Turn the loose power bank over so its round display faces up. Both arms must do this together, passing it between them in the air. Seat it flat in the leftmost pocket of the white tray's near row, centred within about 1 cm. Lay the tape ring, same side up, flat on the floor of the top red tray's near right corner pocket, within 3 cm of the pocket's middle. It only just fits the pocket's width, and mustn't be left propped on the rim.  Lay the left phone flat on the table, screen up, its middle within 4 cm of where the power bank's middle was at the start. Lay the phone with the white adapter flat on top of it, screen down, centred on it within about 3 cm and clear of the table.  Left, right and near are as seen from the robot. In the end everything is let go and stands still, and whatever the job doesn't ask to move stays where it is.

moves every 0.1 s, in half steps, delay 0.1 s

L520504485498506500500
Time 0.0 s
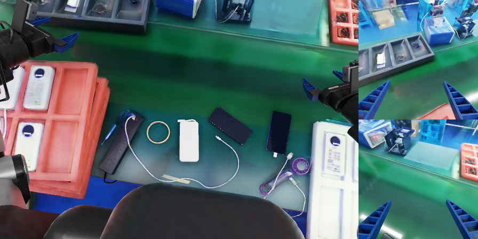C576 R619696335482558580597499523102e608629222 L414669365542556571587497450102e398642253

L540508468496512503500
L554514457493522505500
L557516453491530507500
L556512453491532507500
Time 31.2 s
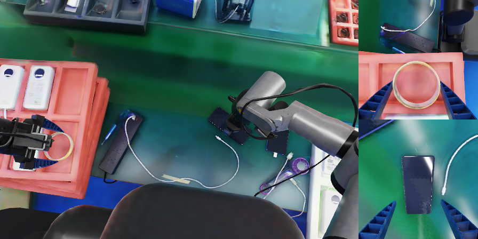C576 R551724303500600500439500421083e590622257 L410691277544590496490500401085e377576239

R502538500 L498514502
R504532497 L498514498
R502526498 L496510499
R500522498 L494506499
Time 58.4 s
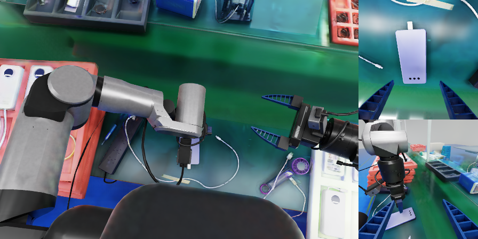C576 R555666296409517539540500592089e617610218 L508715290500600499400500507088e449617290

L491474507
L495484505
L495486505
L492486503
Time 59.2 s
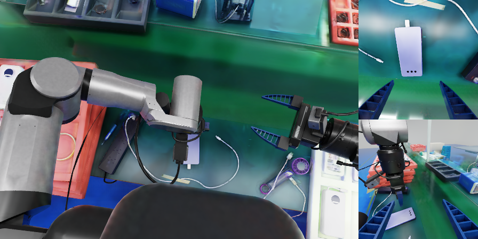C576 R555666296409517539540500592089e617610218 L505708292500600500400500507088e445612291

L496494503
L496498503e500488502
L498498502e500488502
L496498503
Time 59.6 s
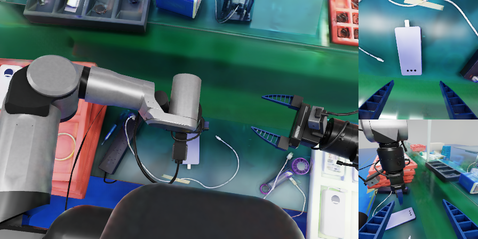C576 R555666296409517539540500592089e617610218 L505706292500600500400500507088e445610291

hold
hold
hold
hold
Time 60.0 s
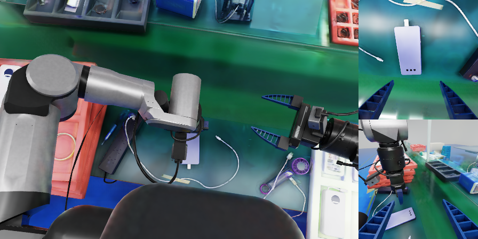C576 R555666296409517539540500592089e617610218 L505706293500600500400500507088e445610292

hold
hold
hold
hold
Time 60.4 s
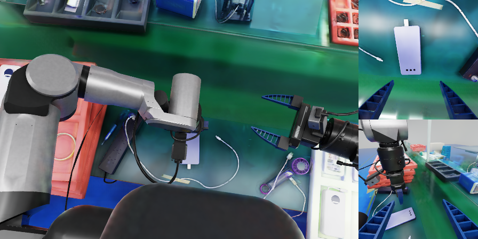C576 R555666296409517539540500592089e617610218 L504706293500600500400500507088e445609292

hold
hold
hold
hold
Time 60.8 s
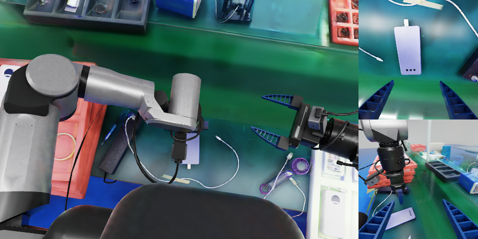C576 R555666296409517539540500592089e617610218 L504706293500600500400500507088e445609292

hold
hold
hold
hold
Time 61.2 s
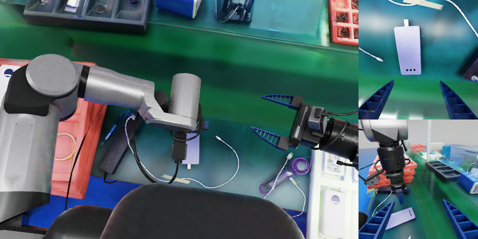C576 R555666296409517539540500592089e617610218 L504706293500600500400500507088e445609292

done
